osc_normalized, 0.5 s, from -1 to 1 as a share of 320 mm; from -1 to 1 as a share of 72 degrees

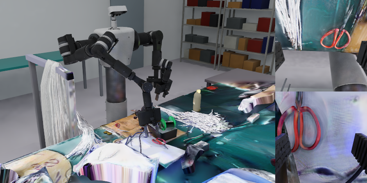R 655 -231 106, 29 -7 -95, -16 -99 2, 70. L 334 175 137, -29 -1 -96, 7 -100 -1, 80. Camera 1668 -1248 894, -70 62 -34, 66 75 0

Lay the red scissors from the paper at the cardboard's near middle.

[0.024, 0.010, -0.069, -0.005, -0.011, -0.007, 0.53, 0.000, 0.000, 0.000, 0.000, 0.000, 0.000, -1.00]
